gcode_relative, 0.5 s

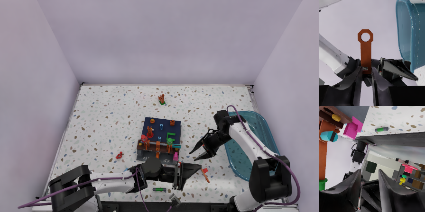R 214 -132 158, -19 63 -76, -73 -61 -32, 29. L 134 -126 234, -9 -99 -5, 26 3 -97, 17. Camera -94 14 996, 56 1 -83, 1 -100 -1

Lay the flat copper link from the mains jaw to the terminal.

T1 G91 G1 X0.0 Y0.0 Z0.0 A0.0 B0.0 C0.0 S30.0
T2 G91 G1 X7.3 Y20.3 Z-52.6 A6.8 B2.1 C3.0 S0.5
